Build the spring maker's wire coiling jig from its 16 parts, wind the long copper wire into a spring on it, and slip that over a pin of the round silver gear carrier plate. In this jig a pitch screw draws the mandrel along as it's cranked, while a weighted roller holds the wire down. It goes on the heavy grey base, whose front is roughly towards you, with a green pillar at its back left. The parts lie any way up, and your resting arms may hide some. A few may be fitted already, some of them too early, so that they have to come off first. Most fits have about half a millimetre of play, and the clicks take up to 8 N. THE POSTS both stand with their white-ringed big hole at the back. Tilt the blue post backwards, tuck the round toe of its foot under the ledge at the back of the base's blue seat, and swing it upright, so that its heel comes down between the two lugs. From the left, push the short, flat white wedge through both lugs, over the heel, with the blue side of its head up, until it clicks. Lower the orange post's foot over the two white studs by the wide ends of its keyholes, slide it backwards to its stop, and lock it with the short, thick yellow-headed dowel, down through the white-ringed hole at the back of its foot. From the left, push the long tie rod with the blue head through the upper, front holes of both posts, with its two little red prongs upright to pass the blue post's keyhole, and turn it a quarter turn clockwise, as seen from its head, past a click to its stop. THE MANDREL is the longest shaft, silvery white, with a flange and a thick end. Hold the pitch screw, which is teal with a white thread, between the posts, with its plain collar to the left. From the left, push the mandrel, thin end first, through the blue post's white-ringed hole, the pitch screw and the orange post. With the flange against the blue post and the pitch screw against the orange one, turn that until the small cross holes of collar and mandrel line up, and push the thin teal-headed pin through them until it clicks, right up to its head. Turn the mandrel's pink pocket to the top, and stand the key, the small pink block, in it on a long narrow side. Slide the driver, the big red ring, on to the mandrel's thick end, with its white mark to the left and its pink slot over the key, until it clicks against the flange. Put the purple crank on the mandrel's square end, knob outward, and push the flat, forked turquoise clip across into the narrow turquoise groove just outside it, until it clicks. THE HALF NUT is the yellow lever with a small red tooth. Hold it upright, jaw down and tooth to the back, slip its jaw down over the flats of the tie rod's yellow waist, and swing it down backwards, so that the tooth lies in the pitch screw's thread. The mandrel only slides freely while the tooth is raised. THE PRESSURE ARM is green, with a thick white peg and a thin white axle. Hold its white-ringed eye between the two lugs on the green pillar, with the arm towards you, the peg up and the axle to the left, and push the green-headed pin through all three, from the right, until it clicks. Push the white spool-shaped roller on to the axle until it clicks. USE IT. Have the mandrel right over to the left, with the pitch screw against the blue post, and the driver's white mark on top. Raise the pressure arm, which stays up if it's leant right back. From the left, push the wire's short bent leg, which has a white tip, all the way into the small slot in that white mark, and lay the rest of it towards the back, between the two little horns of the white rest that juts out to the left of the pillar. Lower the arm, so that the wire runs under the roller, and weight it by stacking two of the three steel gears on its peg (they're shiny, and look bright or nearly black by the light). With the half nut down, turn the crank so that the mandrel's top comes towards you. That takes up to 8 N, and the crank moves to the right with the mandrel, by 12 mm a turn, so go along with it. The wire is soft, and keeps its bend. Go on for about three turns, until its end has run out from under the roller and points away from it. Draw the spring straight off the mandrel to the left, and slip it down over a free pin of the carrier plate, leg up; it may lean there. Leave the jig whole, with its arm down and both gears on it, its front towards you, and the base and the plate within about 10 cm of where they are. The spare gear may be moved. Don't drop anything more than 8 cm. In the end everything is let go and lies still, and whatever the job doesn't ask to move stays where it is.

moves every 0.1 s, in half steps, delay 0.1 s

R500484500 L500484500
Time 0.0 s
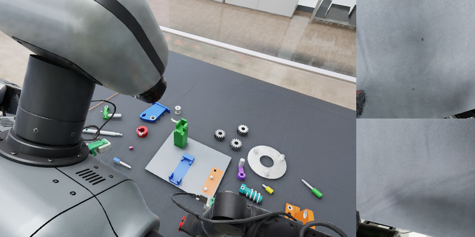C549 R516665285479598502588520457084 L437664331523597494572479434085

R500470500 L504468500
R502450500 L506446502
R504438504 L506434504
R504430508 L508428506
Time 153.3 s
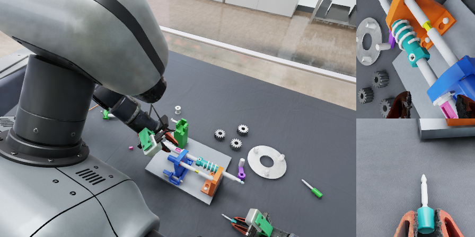C549 R547672297430551550559501581009 L501631338568571481427562472028

R508446506508490490491
R510436504516480482491
R502420516527466473491
R497408528533456465491
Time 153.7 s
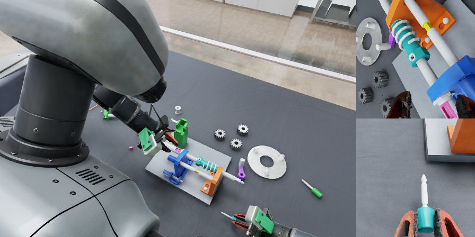C549 R545663297428552546550492586009 L501631338568571481427562472028

R489402544541448459491
R485402556545444457491
R481410560545444457491
R476416563545442457491
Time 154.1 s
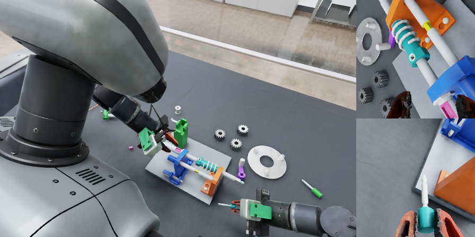C549 R542647303429562534511462592009 L501631338568571481427562472028

R470422563545440457491
R468428563547440457491
R468436563547438457491
R466442561545438457491
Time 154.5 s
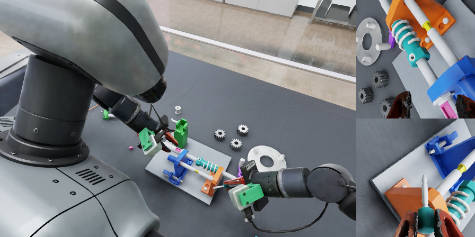C549 R537635313437574526463443573009 L501631338568571481427562472028

R464450561543440457491
R462454561543440457491
R463464559543438457491
R463470557541438457491
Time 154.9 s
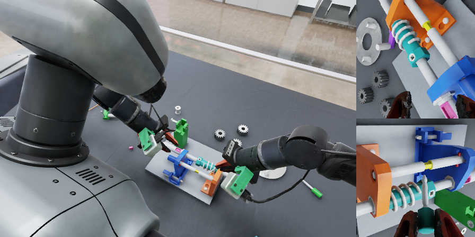C549 R532628323451583525423445533009 L501631338568571481427562472028

R463484553541440457491
R463492551541440459491
R463510539535442461491
R467522533533446463491
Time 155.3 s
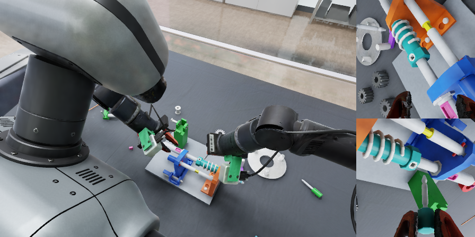C549 R527626332464588531407465490009 L501631338568571481427562472028

R471534521527456471491
R476542511521464478491
R484540502512476484491
R490534496506484490491
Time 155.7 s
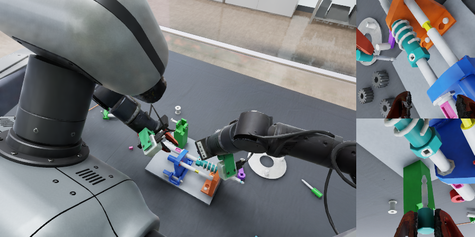C549 R523632338474588541411494455009 L501631338568571481427562472028

R494520496502492496491
R498510498
hold
hold
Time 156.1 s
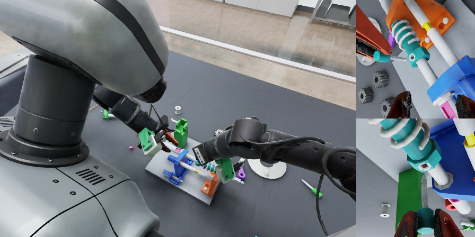C549 R522635338474588541413497450009 L501631338568571481427562472028

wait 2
R502500502496498496491
R504500504490496494491
R502498504490496494491
R502494508492496494491
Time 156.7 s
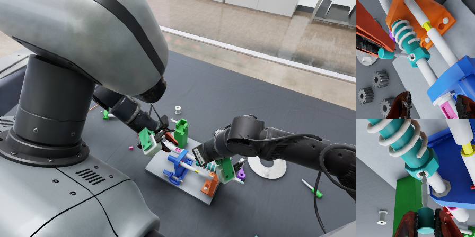C549 R522636337475590537414497449009 L501631338568571481427562472028

R500496506496496496491
R500494508
R502496504
R504496504
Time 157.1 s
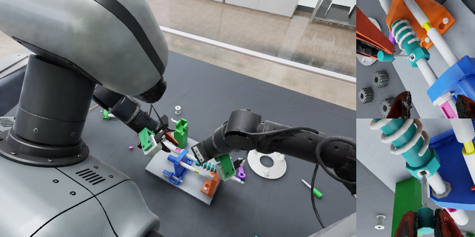C549 R522636337476591533415497447009 L501631338568571481427562472028

R504496502
R502496502
hold
hold
hold
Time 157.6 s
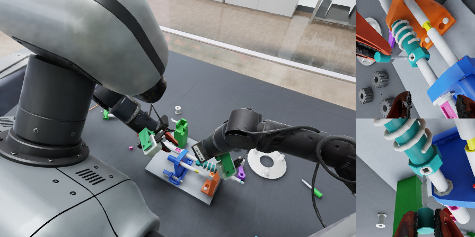C549 R522636338477591534415498447009 L501631338568571481427562472028

hold
R500504498498502500491
R498508496496504502491
R498510498498502502491
R498512500502500500491
R496514500
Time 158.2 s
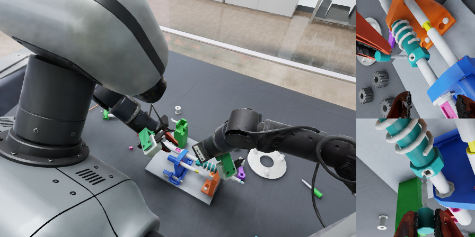C549 R523636338477592533415498448009 L501631338568571481427562472028

R496516496
R496512496
R496508494
R496508492
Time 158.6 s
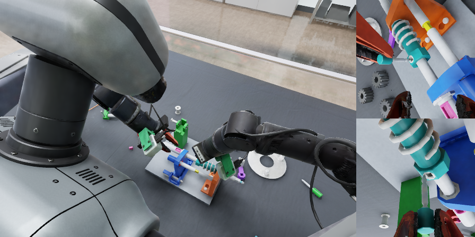C549 R523637339478591535414499448009 L501631338568571481427562472028

R496508492
R496508492
R496508494
R496508494
R496506492
hold
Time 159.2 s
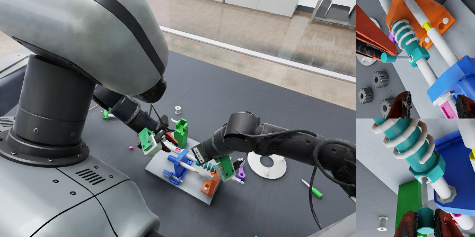C549 R522638338477591534414498448009 L501631338568571481427562472028

hold
R502498504
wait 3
R500510498498500500491
R500520494494500500491
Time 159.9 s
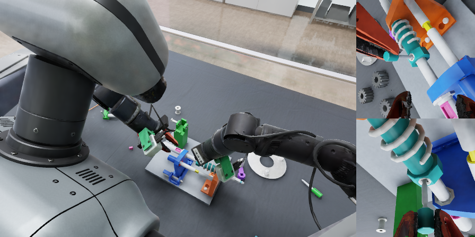C549 R522638338477591534414498448009 L501631338568571481427562472028

R500530494
R500534494
R500532496
R498530496
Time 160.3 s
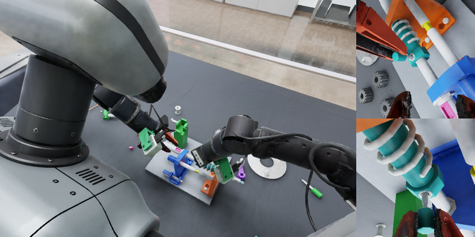C549 R522642338477592532415497448009 L501631338568571481427562472028

R500524494
R500520490496500500491
R504514490494502500491
R504516488494502500491
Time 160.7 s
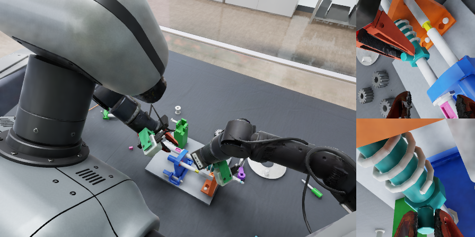C549 R522645337477592532415497448009 L501631338568571481427562472028

R504516488494502500491
R502514488494502500491
R502514488494502500491
R502516488494502500491
R502514488494502500491
R502514488494502500491
R502514488494502500491
R502516488494502500491
R502516488494502500491
R502514488494502500491
R500504494498500500491 L486508508496494500495
R496492500502498500491 L470516515494486502495
R496492500502500500514 L439528529486472506500
R500494500500500498508 L417538538480462510500
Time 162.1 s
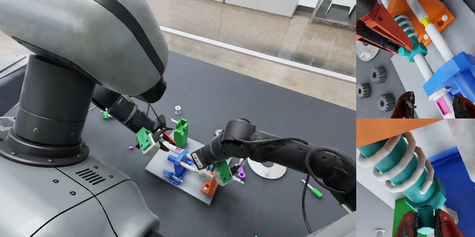C549 R522645337477592532415497448010 L498632339569571483429561466024

R500498500500500500505 L393544551472446513500
R498496502 L379544557468434515500
R502482498 L373544557466428517500
R508470492 L375544555466428517500
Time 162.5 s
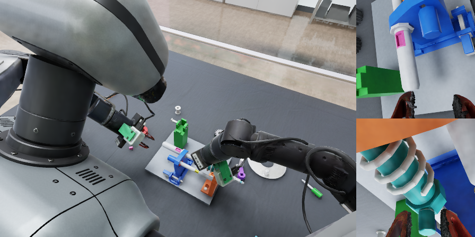C549 R522645337478592532415497448017 L480639348568573494445545430024

R512458492502504502500 L387544549466430515500
R516456492500506504500 L395544545464430515500
R514466496494516514500 L413548542466434515500
R516476502489528522500 L425554542470436515500
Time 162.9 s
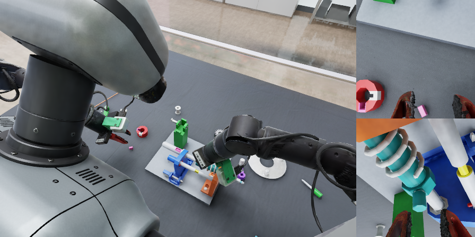C549 R523638334475592530414493450017 L460647357560580506483519403024

R516482504483540534500 L453556533476446513500
R518482504479548539500 L475556521480458512500
R520484502475554543500 L496546512486474508500
R520486502475554545500 L506536506492484504500
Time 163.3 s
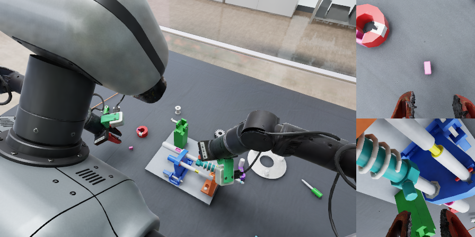C549 R523635334460588526409466477017 L452656363551586511517503401024

R522488503475556547500 L506522502496492502500
R522488503475556547500 L500512498
R522492501475552543500 L498506500
R522492501475548541500 L496506500
